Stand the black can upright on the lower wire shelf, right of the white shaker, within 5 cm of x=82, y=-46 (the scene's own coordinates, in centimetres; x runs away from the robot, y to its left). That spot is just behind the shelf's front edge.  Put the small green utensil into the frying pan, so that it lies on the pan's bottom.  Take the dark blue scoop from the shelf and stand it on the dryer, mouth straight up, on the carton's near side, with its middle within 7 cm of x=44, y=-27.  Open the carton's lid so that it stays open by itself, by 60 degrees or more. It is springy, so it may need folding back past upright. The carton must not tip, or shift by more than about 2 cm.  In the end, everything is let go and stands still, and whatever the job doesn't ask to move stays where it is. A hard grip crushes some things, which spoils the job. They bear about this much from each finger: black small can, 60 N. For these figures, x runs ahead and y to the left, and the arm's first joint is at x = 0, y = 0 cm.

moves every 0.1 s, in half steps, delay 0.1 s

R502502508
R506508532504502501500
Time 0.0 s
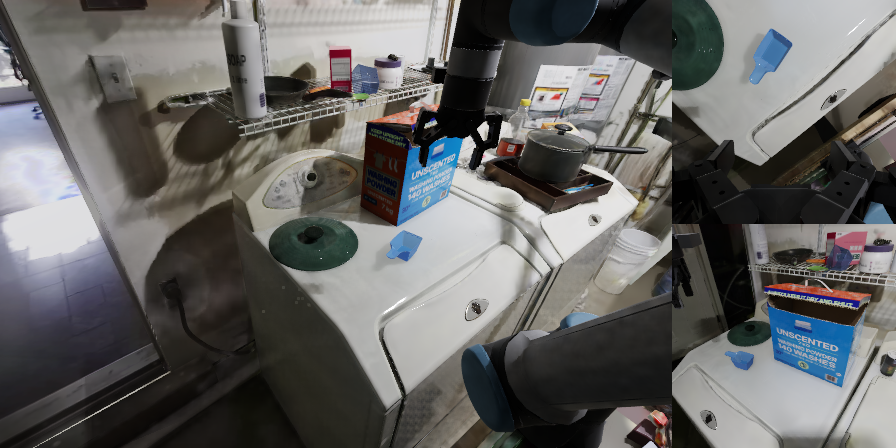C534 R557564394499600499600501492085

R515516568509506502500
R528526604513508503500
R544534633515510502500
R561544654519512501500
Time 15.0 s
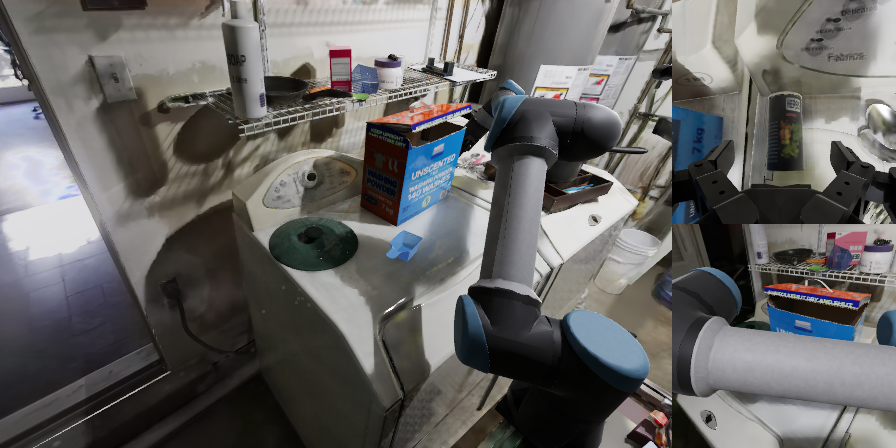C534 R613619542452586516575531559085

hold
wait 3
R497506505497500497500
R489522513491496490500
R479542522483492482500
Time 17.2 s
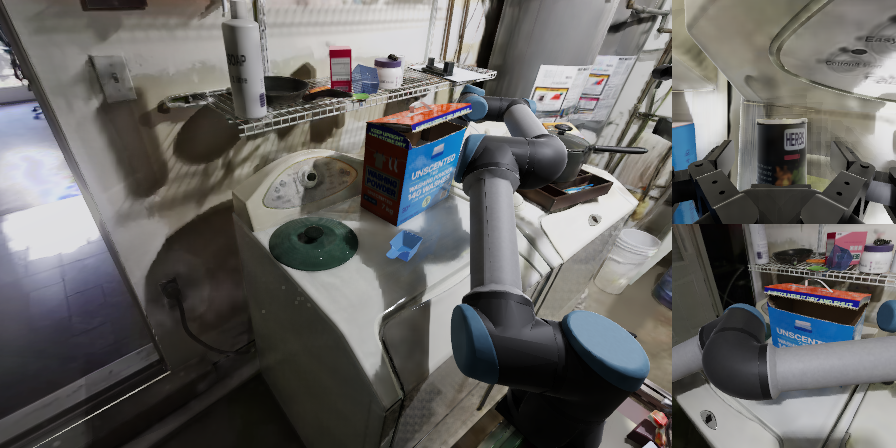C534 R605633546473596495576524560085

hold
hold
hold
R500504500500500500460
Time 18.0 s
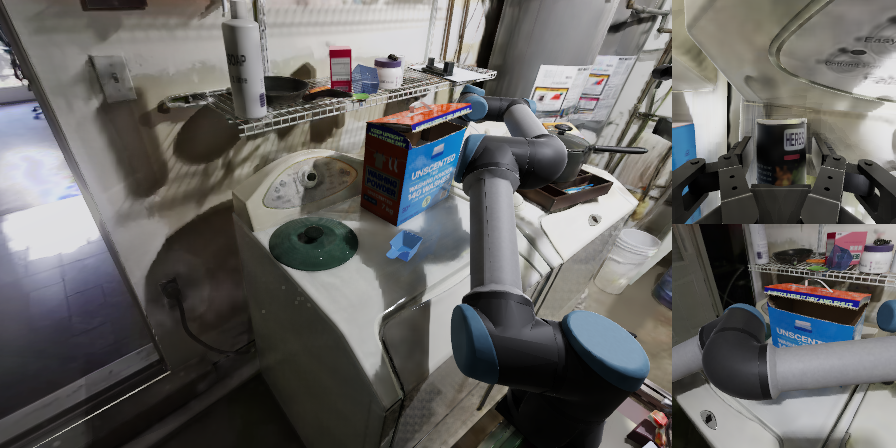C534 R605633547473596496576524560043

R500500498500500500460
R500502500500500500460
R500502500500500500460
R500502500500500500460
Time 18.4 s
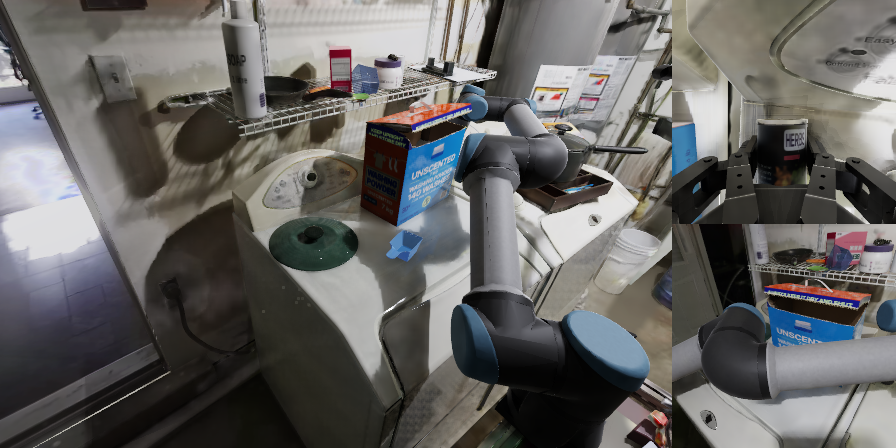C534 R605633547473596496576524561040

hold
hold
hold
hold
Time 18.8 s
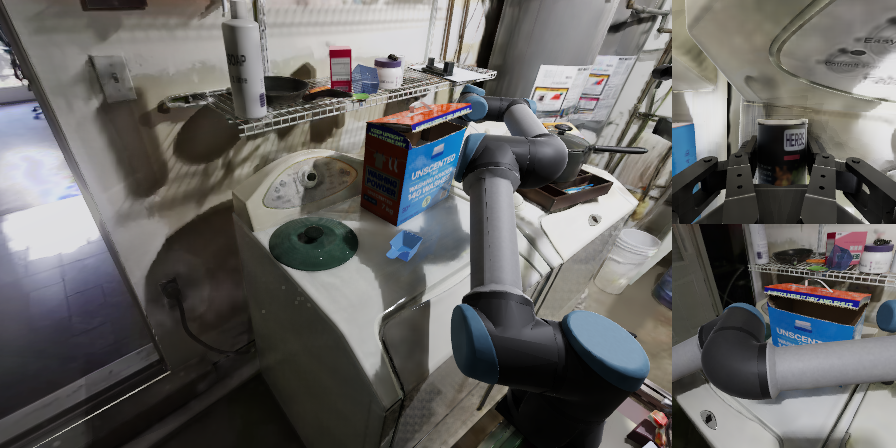C534 R605633547473596496576524561040

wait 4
R514464497513500509490
R526426496525500518490
R529406507534502522490
R524412523538506519490
R519422534537508517490
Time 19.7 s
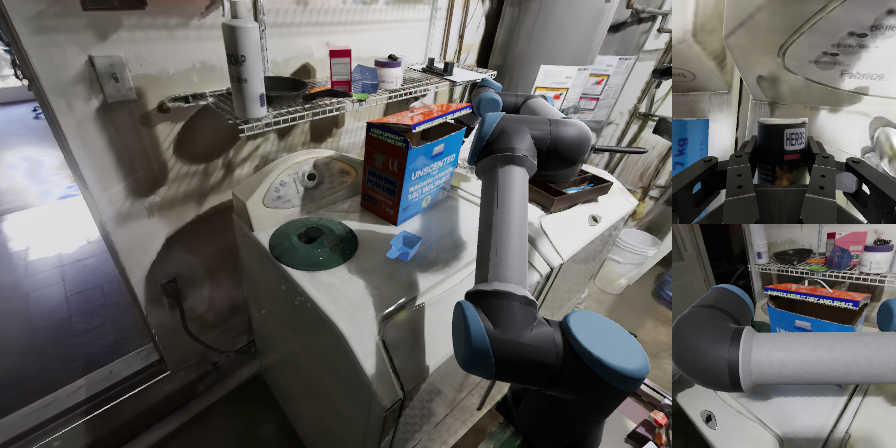C534 R608621548462592513574522564040

R519424534537510517490
R512420532538508519490
R508418525538508519490
R497408513536508522490
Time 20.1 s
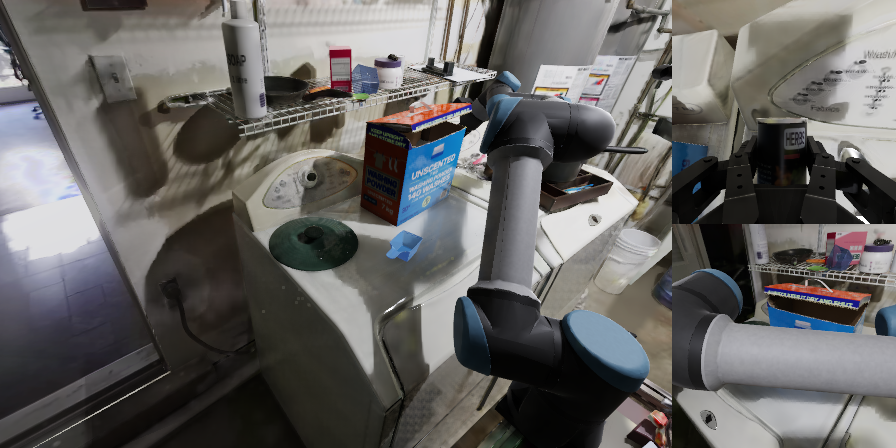C534 R610609553453581535575516564040

R489402507534508522490
R479396497535506524490
R476394494537504524490
R472392488535504524490
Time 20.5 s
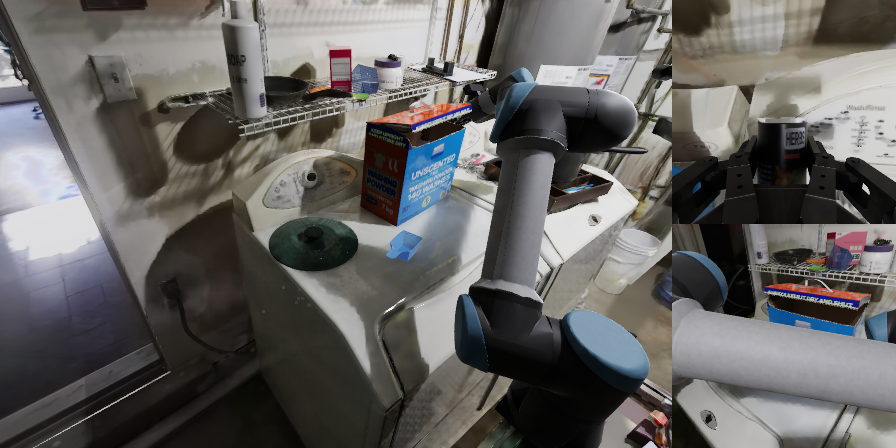C534 R607592554444564553576513564040

R472390488535504524490
R473386492534504522490
R478384493536502522490
R481378497536500522490
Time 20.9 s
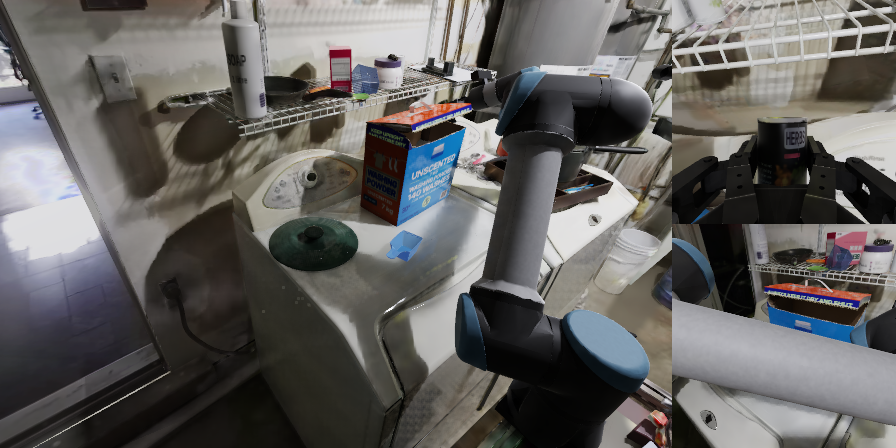C534 R601574553438542566575510565040

R483376498536498522490
R482376500536498520490
R484380502538498519490
R484382502538498519490
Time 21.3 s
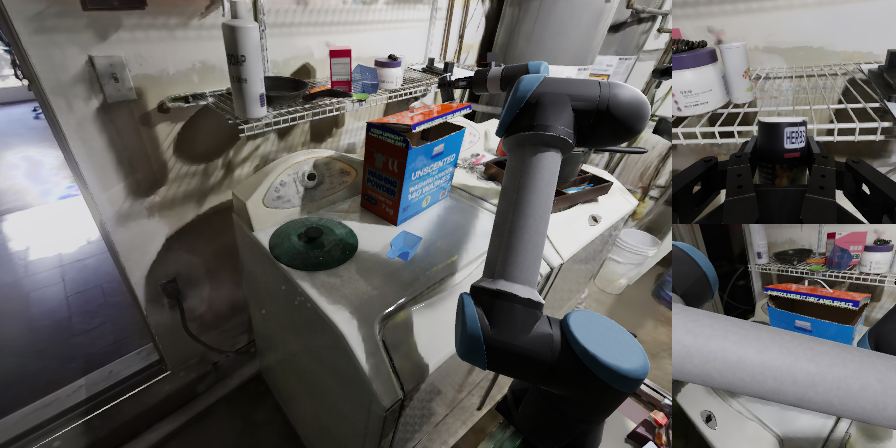C534 R598551553433518572574504567040

R482382502536496522490
R488426501522498513490
R494470501510498506490
hold
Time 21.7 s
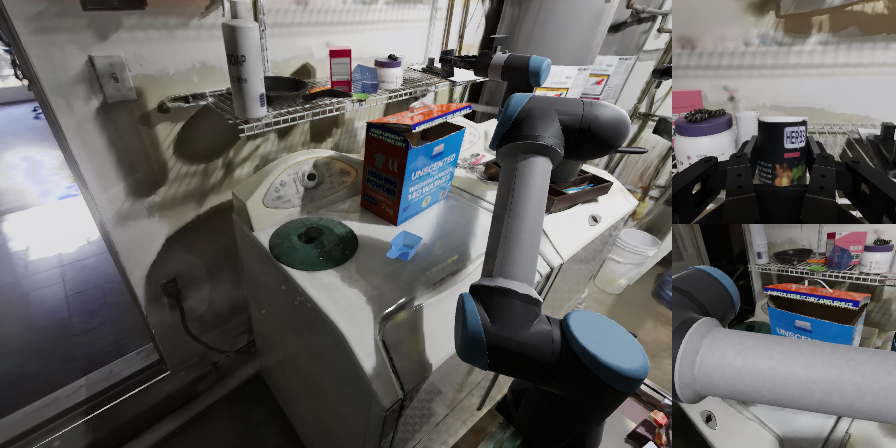C534 R596537553431500573573501569040

hold
hold
hold
R492502508502502501490
R475508533507506504490
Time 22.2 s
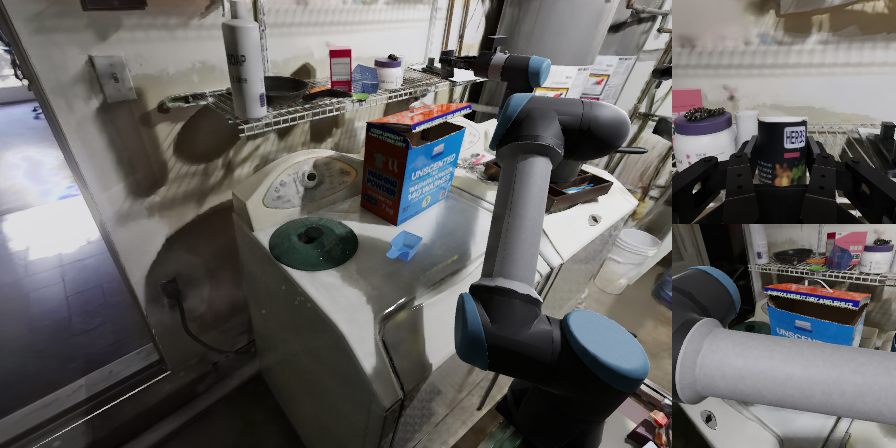C534 R596537553431500573573500569040

R451516560515510509490
R429520571520512516490
R418522562524512521490
R424522542522508523490
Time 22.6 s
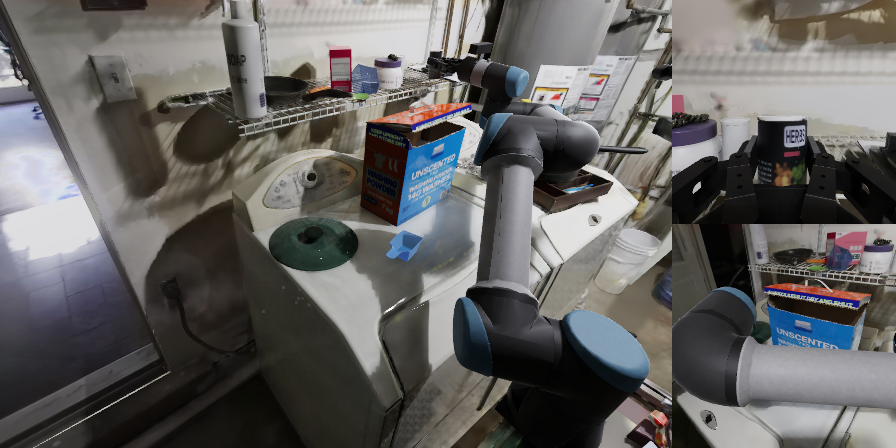C534 R585539564437486576577499563040

R446516522516504517490
R473510509506502509490
R492504502
hold
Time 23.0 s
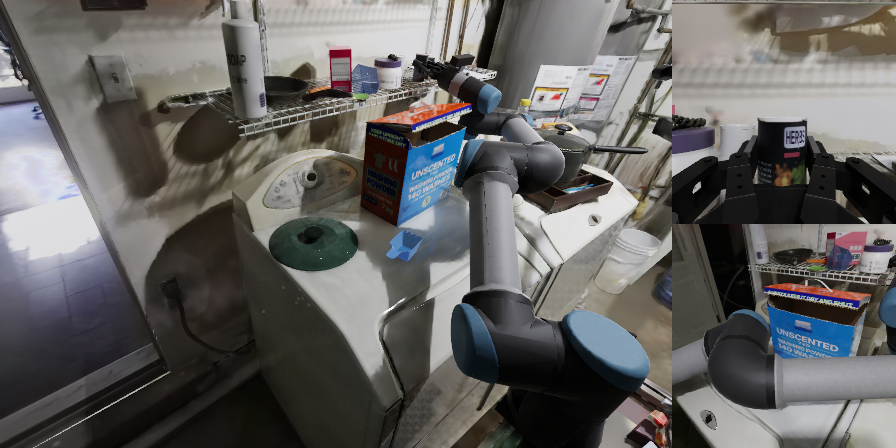C534 R578542567440476577579501562040

hold
R500494498
R500494498
R500494498
R500496500
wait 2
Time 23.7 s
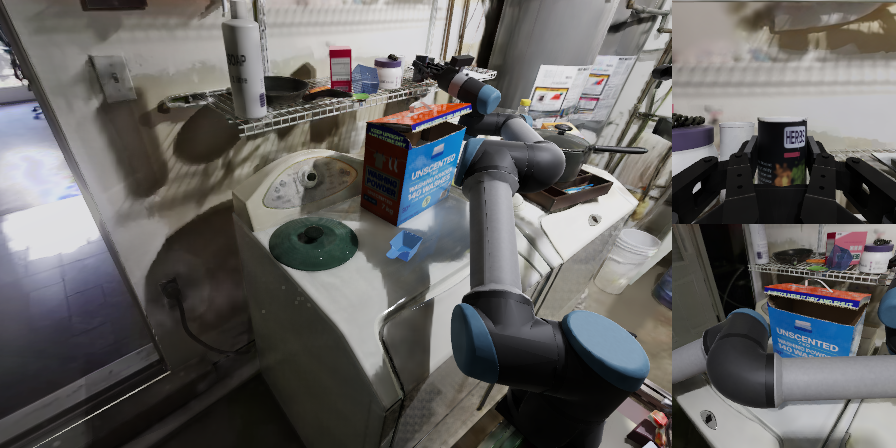C534 R578541567440476577579500562040

R500504500
R500506500
R500506500
R500504500
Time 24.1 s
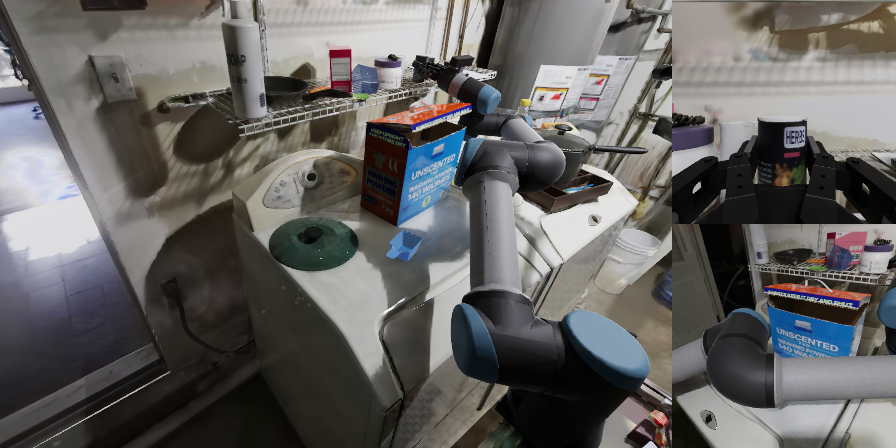C534 R578542567440476577579500562040

R500506500
R500508500
R500508500
R500506500
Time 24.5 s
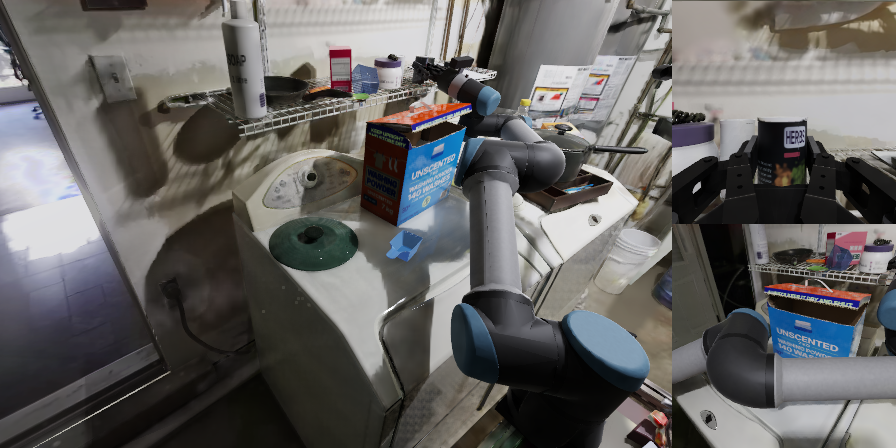C534 R578543567440476577579500562040

R500506500
R500506500
R500506500
R500506502
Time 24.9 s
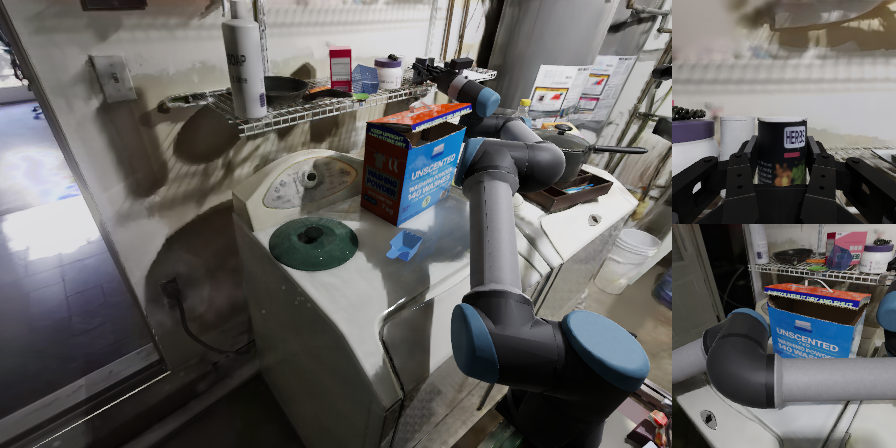C534 R578544567440476577579500562040

R500508502
R500508502
R500512502
R500512502
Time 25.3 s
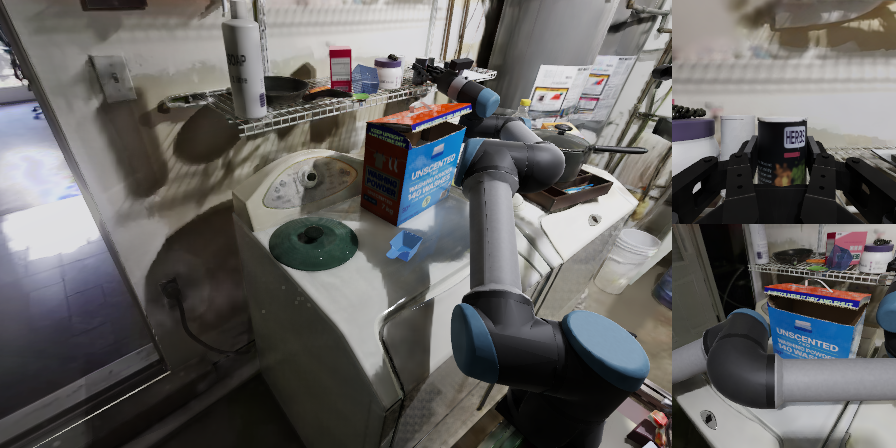C534 R578544567440476576579500562040

R500514502
R500500500
R500500500500500500490
hold
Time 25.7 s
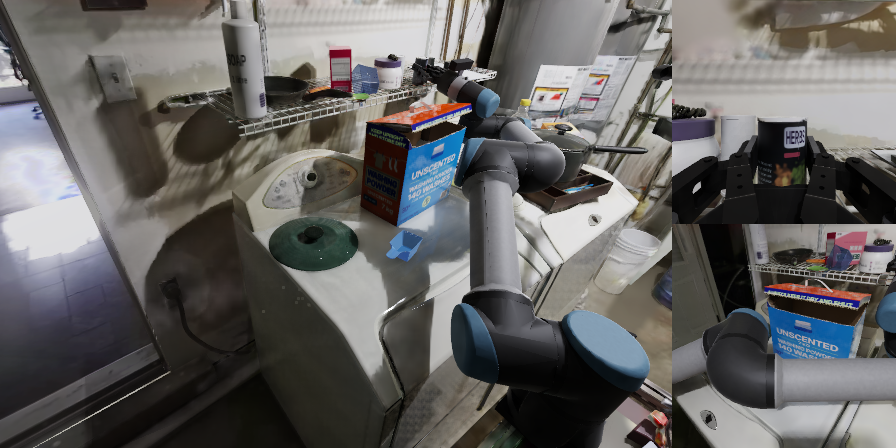C534 R578544566440476577579500561040

R500506500
R500506502
R500506502
hold
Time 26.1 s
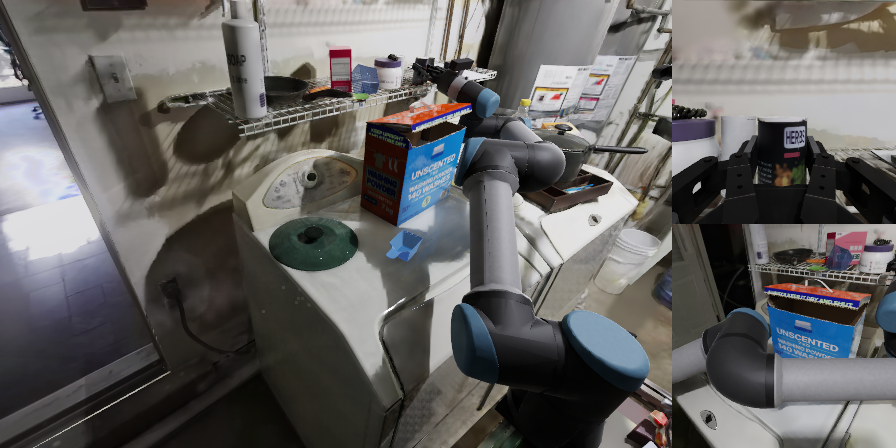C534 R578544566440475576579500561040

R500504500
R500504502
hold
hold
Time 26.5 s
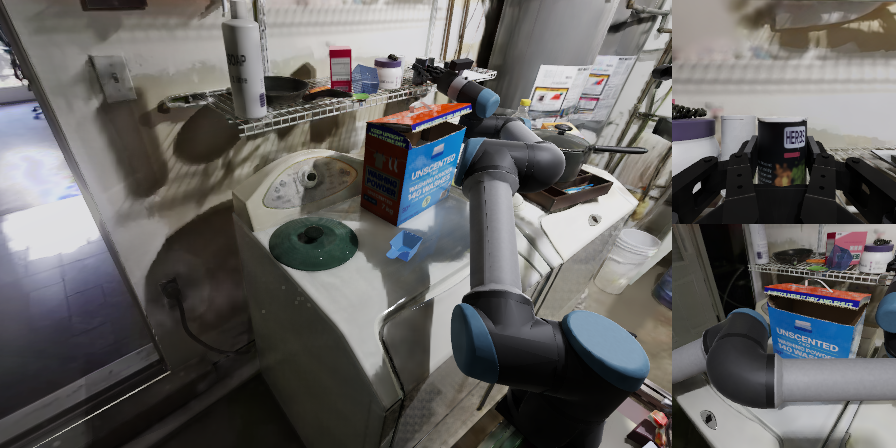C534 R578544567440476576579500561040

hold
hold
hold
R500500500500500500540
R500500500500500500540
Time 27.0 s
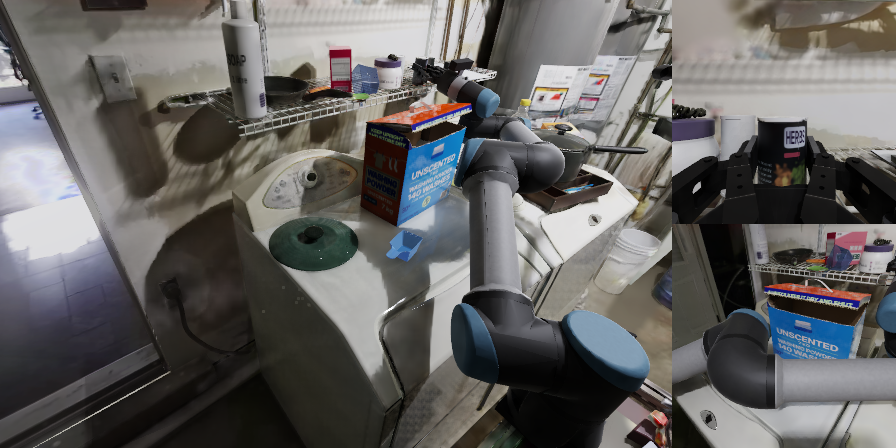C534 R578544567440476576579500561040

R500500500500500500540
R500500500500500500538
R500500500500500500526
R500500500500500500514
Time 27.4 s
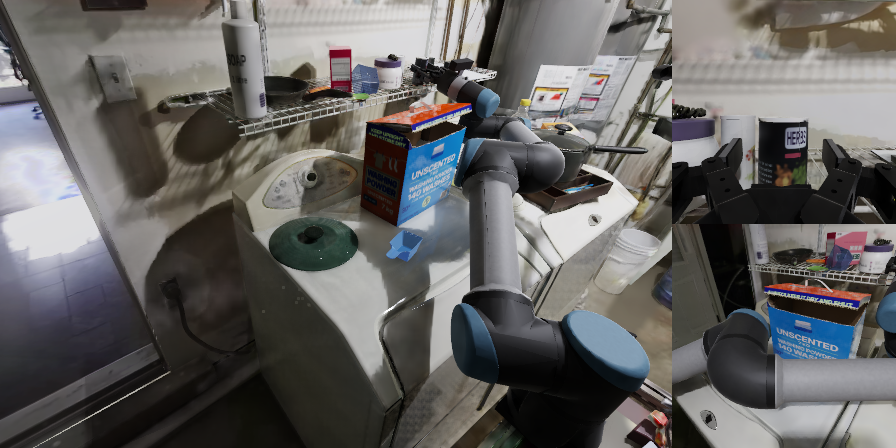C534 R578544567440476576579500561083

hold
hold
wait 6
R528474481495496495500
R556448459487494491500
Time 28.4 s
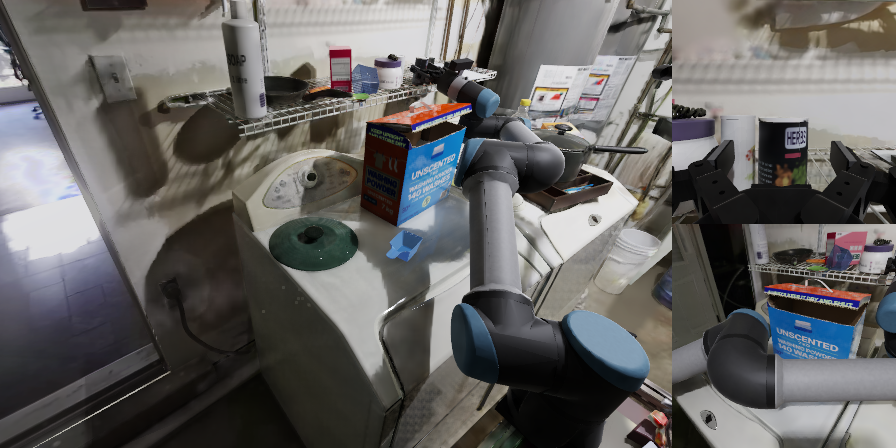C534 R579544566440476576579500562085

R567420448482494486500
R560408450480496484500
R539394459476502479500
R526386465474508478500
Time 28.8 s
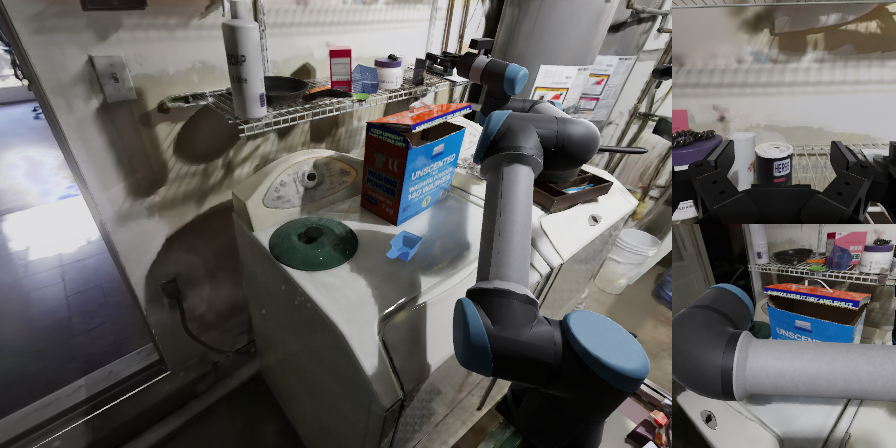C534 R589530558436493576577502564085

R515380468473512474500
R515378469471512474500
R501396448471512474500
R490412426469514477500
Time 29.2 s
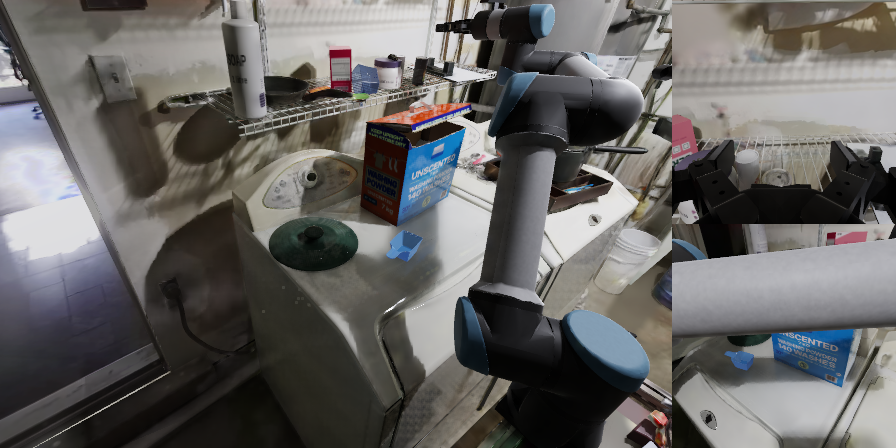C534 R591510553442518580581501559085

R487448439482508484500
R493470471494504493500
R499490496
R501494498
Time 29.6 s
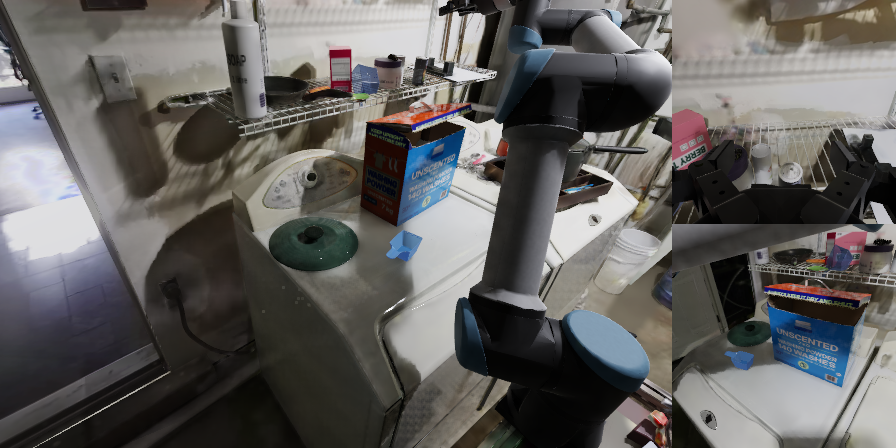C534 R589505546447528580583501555085

R501494498
R501494498
R501494498
R501494498
R501496498
hold
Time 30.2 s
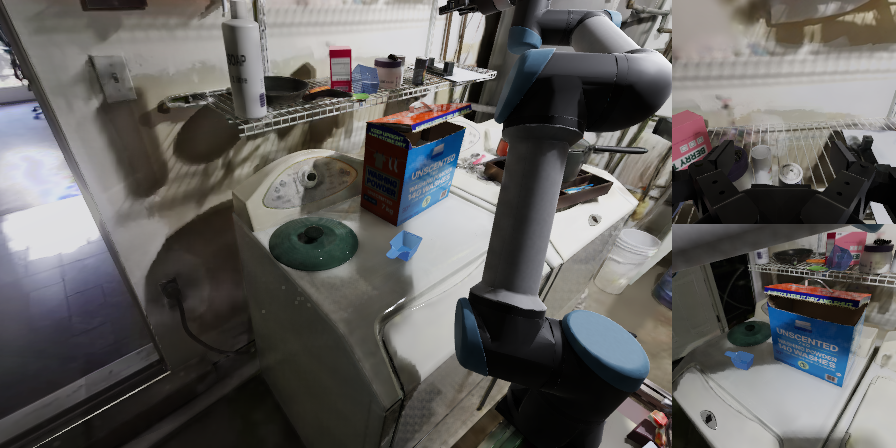C534 R589504545447527580583501555085

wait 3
R492504500496502499500
R467516502490504500500
R430532499478508503500
R393550492468514504500
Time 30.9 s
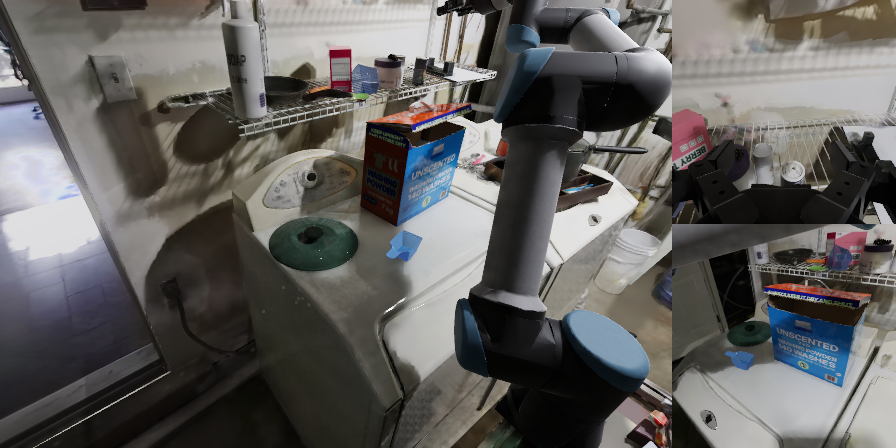C534 R585506545449532580585504553085

R364568476459518502500
R347582458454522499500
R338592435451524496500
R339596415452526489500
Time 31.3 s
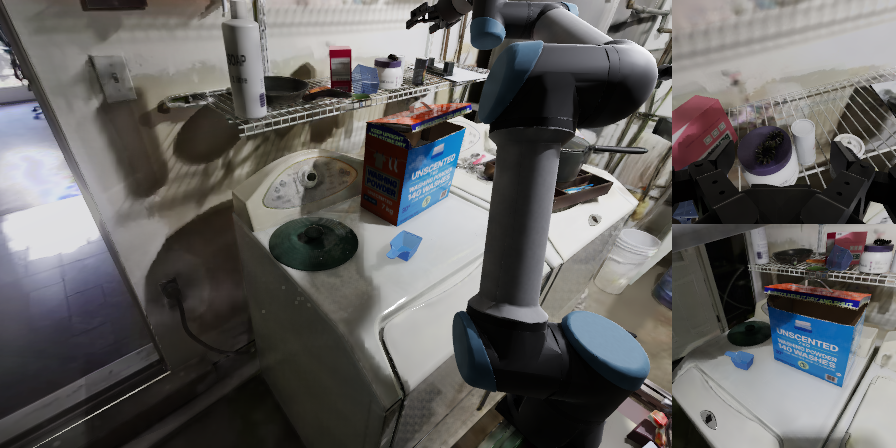C534 R560520539459553574591516538085

R348594396454526483500
R365588381460526479500
R384576374465524476500
R406562377473520476500
